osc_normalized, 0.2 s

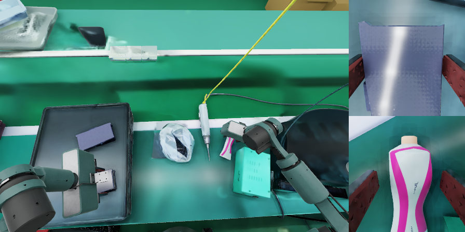R 617 -217 34, 20 6 -98, -37 -92 -13, 53. L 445 278 170, 4 -17 -99, -97 -22 0, 65. Camera 396 74 759, 42 -5 -91, -5 -100 4

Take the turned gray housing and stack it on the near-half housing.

[0.002, 0.004, -0.042, 0.000, 0.000, 0.000, -0.22, -0.005, 0.000, -0.024, 0.000, 0.000, 0.000, 0.43]
